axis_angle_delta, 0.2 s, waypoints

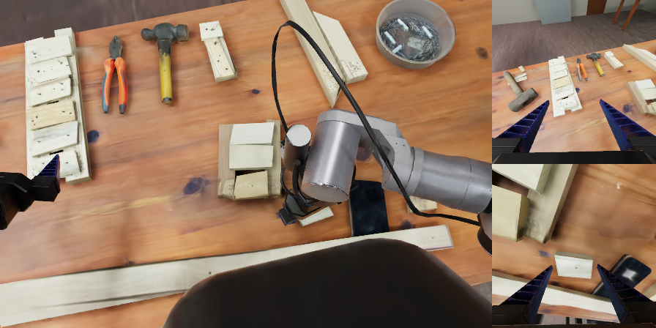R 293 -172 17, 0 0 -100, 25 -97 0, 90. L 446 301 213, 79 -25 -55, -29 -96 2, 103. Camera 129 5 873, 32 -8 -94, -23 -97 0

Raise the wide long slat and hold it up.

right position: 0.0 -0.1 1.9; rotation: 0.04 -0.32 -0.94 0.2; gripper: 9.0
left position: -1.6 -2.0 -1.1; rotation: 0.27 0.19 -0.94 5.5
